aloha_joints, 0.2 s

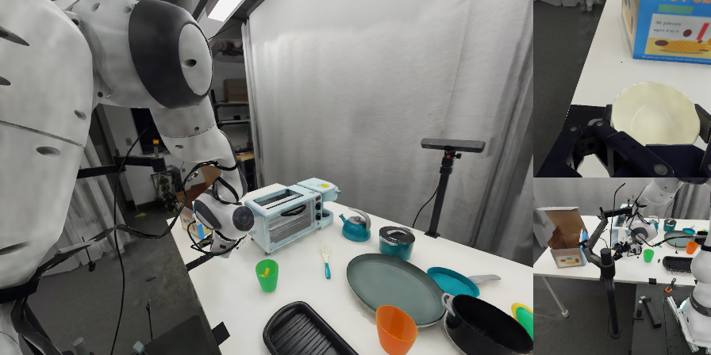R joints 26 26 21 -130 110 147 21, 498 -328 97, 81 7 -58, 13 -99 5, 82. Camera -188 -173 538, 80 -52 -29, -57 -82 -9
[0.457, 0.457, 0.364, -2.265, 1.918, 2.559, 0.365, 0.92]

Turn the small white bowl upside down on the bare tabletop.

[0.521, 0.542, 0.352, -2.120, 1.622, 2.617, 0.540, 0.47]
